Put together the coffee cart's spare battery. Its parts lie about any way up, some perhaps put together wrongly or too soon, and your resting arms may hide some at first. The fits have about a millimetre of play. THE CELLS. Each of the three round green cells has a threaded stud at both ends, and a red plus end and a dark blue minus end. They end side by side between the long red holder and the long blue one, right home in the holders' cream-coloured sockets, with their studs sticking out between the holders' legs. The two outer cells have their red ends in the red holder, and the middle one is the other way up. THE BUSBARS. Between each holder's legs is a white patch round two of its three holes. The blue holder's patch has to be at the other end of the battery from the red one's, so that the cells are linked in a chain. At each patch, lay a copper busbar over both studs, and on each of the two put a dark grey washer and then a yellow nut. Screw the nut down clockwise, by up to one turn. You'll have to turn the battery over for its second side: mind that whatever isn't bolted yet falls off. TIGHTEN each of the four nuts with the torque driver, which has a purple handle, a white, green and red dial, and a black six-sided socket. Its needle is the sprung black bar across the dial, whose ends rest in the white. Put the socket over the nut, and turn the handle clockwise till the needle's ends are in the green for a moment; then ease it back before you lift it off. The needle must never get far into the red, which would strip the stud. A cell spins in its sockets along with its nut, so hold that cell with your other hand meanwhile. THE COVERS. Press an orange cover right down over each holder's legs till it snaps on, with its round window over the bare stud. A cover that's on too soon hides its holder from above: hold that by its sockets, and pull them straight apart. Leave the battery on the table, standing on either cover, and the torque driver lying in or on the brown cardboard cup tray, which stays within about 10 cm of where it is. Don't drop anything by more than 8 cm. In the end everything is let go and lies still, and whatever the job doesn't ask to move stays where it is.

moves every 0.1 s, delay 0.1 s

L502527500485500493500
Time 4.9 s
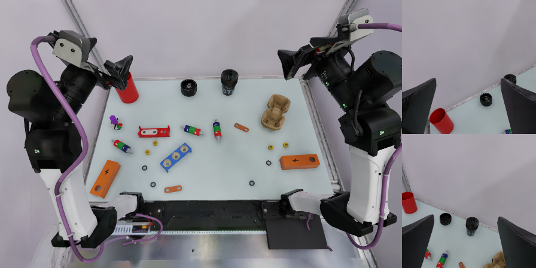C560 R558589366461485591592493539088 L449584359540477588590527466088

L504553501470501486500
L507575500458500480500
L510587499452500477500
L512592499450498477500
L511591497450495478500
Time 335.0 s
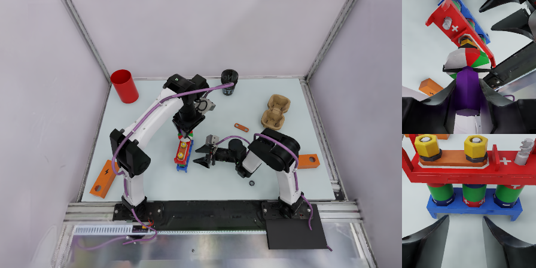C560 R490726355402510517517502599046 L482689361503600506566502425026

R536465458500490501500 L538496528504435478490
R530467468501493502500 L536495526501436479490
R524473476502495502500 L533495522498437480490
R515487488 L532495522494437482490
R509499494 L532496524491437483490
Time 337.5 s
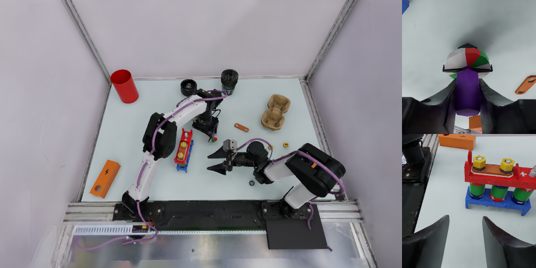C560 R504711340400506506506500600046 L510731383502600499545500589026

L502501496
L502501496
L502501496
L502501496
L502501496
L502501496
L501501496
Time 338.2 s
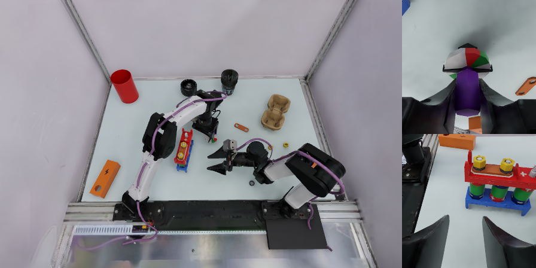C560 R504711340400506506506500600046 L511732382502600499545500590026

L500501497
L499501498
L498501499
L498501499
L498501499
L498501499
L498501499
L498501499
L498501499
hold
L498501499
L498501499
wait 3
L499500500499500501535
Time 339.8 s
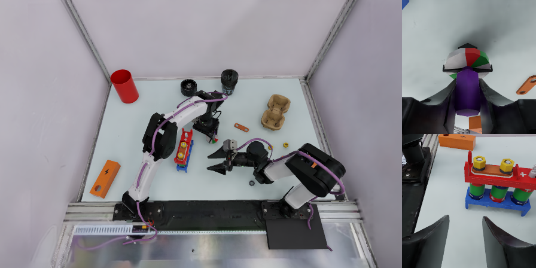C560 R504711340400506506506500600046 L511732382502600499545500590026

L499500500499500501535
L500500500500500501529
L501500502
L502500503
L502500502
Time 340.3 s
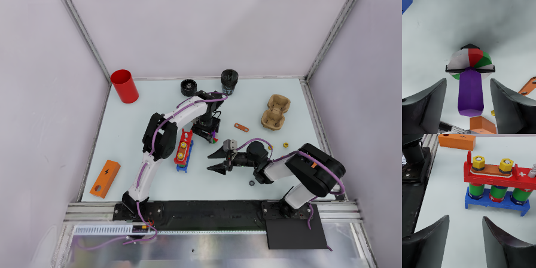C560 R504711340400506506506500600046 L511732381501600498545501590059

L502499502
L502499502
L502499502
L502500502
L501502501
L501503501
L500503501
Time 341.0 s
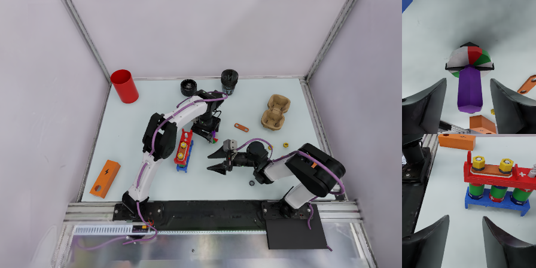C560 R504711340400506506506500600046 L511731381502600498545501590059

L501502501
hold
hold
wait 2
L499495499499500500500
L497491498
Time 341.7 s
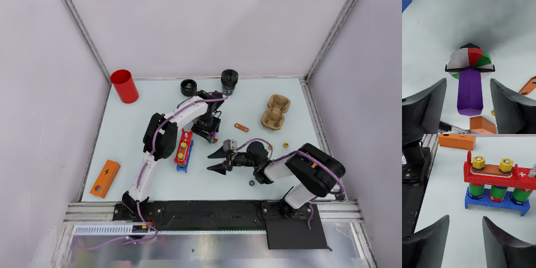C560 R504711340400506506506500600046 L511731381501600498545501589059

L494484494497500502500
L491481490495500503500
L491471490495500503500
L491468489495500503500
L503461504503500497500
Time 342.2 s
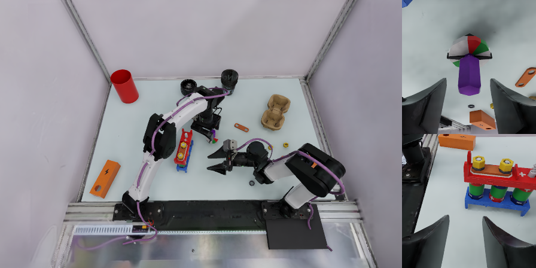C560 R504711340400506506506500600046 L511724381501600498545501589059

L514458518510500491500
L489455500507495495509
L460454476501491500509
L438458482497482503510
L430453503501475501500
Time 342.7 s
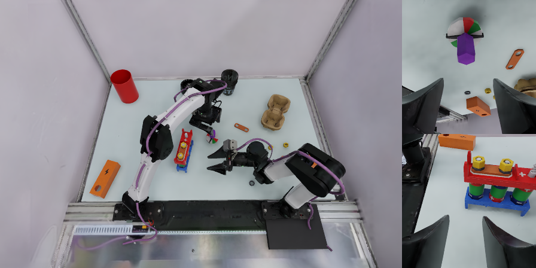C560 R504711340400506506506500600046 L509711380504600502542496591068

L419464515501469502505
L407486507495468506500
L405498495493468507500
L409496492496469505500
L412498486499470504500
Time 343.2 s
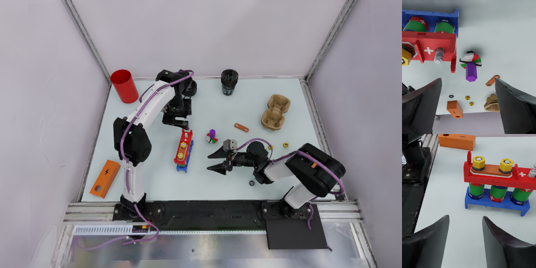C560 R504711340400506506506500600046 L479702382500600501508499600073

L412501481501470503500
L413508476501470503505
L415511475502470503505
L418515473502470504505
L420518469502471504500
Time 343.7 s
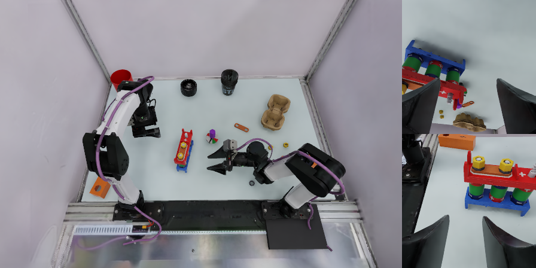C560 R504711340400506506506500600046 L446704373496600497469502595077

L423521463501470504500
L424522460501470504500
L427524455500470504500
L431526451500470505500
L433528449500470505500
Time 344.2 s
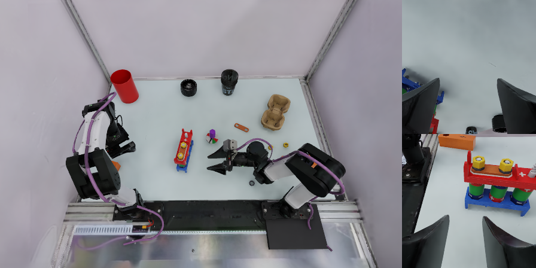C560 R504711340400506506506500600046 L416712357495600493432502574078

L434530448500470506500
L443532449500472505500
L452535449498474504500
L470531456497481501500
L481525464497485500500
